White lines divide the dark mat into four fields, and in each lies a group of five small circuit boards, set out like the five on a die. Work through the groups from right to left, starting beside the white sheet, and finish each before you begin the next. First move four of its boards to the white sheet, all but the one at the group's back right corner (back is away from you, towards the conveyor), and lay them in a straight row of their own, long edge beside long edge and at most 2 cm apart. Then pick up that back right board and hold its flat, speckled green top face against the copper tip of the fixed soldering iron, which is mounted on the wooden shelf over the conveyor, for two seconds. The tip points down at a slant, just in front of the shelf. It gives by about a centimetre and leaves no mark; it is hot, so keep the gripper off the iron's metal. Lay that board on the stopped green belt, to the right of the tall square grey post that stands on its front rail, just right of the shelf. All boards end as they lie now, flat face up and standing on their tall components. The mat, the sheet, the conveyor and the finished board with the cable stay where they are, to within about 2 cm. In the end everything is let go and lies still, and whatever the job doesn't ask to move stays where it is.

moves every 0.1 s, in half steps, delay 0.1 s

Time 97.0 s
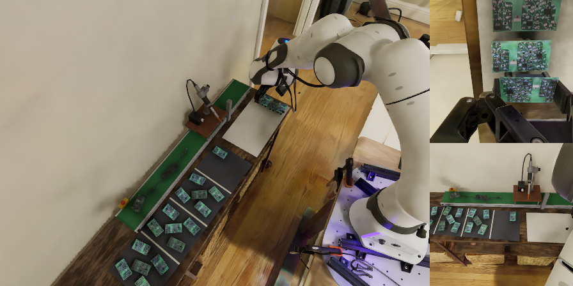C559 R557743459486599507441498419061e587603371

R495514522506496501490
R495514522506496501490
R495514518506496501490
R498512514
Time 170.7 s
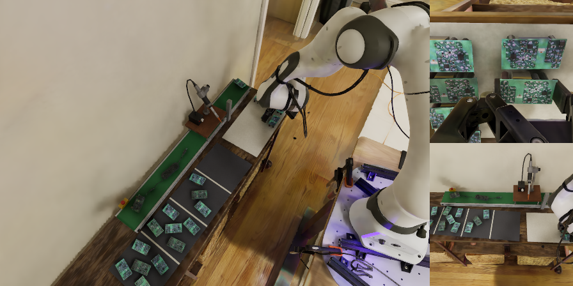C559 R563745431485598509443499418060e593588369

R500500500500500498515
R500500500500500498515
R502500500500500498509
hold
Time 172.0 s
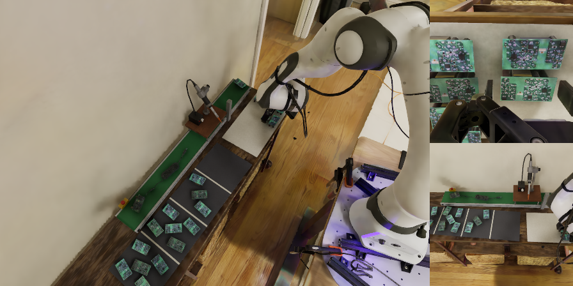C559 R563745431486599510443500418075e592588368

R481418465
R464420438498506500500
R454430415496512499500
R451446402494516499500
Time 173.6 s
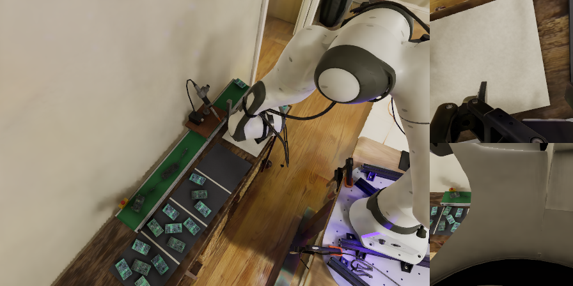C559 R532736398490599511421499439088e567578342

R476478428496520499500
R469478421496522499500
R481480435496516499500
R478480428496516497500
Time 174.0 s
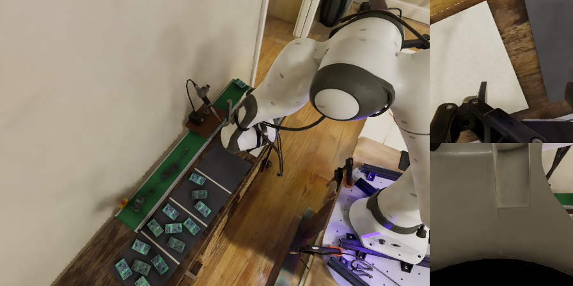C559 R523735388491599512415499447088e562578333

R476482426494520497500
R469484417494524497500
R479486434494518499500
R475488432494518499500
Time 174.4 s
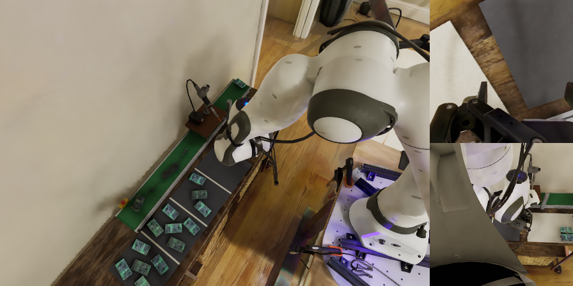C559 R518734380493599513411500454088e558578324

R473490432494520499500
R468492427494522499500
R476492444494516499500
R468496439494518499500
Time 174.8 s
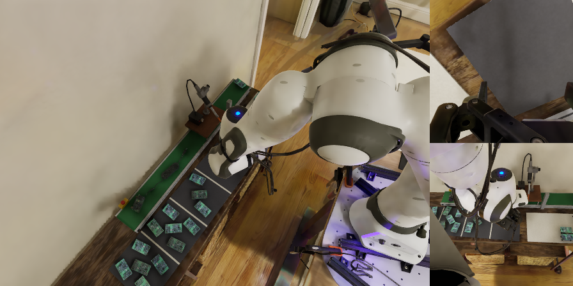C559 R512733370495599512407500462088e555578315

R464498438494520499500
R457500433494522499500
R469502449496516497500
R465506447496518497500
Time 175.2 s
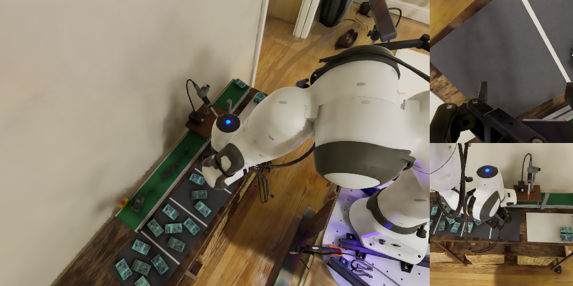C559 R505732361495599511404499471088e554578306

R463510444496520497500
R457510435496522497500
R468510453496516497500
R467510449496516497500
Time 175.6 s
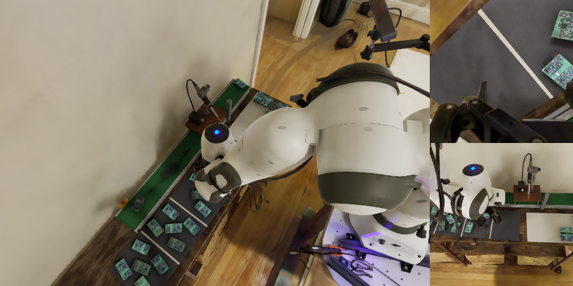C559 R498732351496599510402499480088e552579298

R467512449497516495500
R465512449497518495500
R470512457499514496500
R475516464499510496500
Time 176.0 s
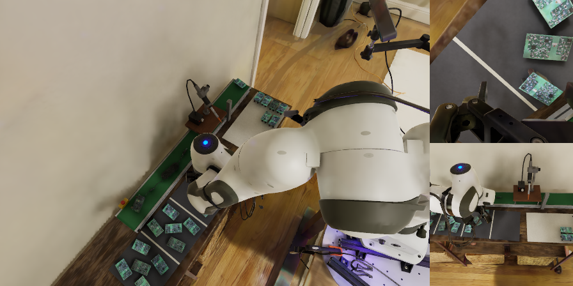C559 R491733343497600509401499488088e551582291

R484518473499506496500
R489518480499506496500
R492516485499504496500
R494514487
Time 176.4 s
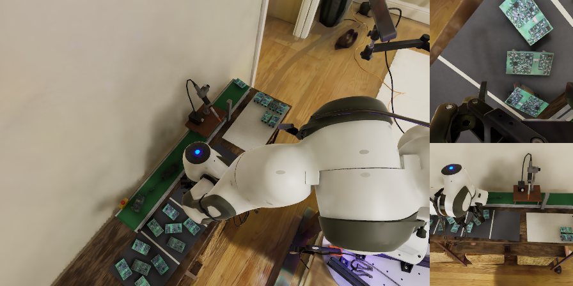C559 R487734338498599510400498491088e550584287

R497516490
R499518492
R503522492
R503524492
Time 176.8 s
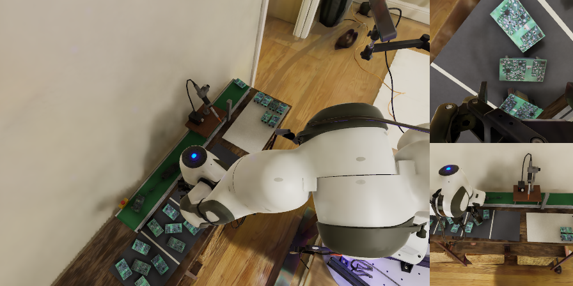C559 R485736336498599510400498492088e550586286

R505520493
R507516495
R507512495
R509508495
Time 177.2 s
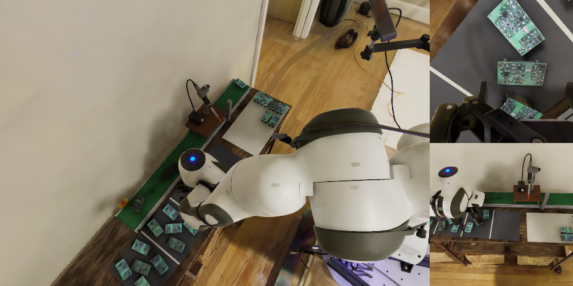C559 R484737335498599511400499492088e549588285

R509506495
R509506495
R508506497
R506504499
